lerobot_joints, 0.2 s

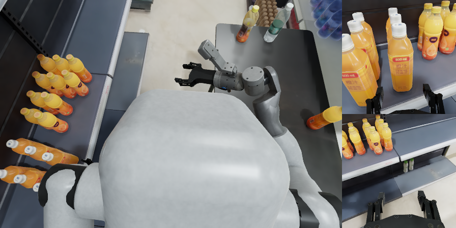R joints 21 26 -24 -115 15 50 46, 419 28 304, 33 84 -43, 93 -36 1, 60. L joints 63 -2 6 -111 -10 -40 67, 51 423 71, 29 92 -24, 96 -29 3, 71. Camera 17 26 894, 37 4 -93, 11 -99 0
{"right_j1.pos": 21.4, "right_j2.pos": 26.0, "right_j3.pos": -23.6, "right_j4.pos": -114.6, "right_j5.pos": 15.4, "right_j6.pos": 50.0, "right_j7.pos": 46.4, "right_grip.pos": 83, "left_j1.pos": 62.8, "left_j2.pos": -1.9, "left_j3.pos": 6.5, "left_j4.pos": -110.5, "left_j5.pos": -10.1, "left_j6.pos": -40.0, "left_j7.pos": 67.1, "left_grip.pos": 98}

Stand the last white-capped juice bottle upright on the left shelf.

{"done": true}
